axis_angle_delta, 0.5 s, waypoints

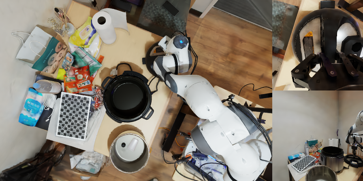R 491 -392 79, 0 -1 -100, -46 89 -1, 30. Camera 576 -73 1238, 1 -3 -100, -91 -41 0

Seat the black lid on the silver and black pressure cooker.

position: -0.2 0.1 7.7; rotation: 0.04 0.05 -1.00 8.7; gripper: 0.0
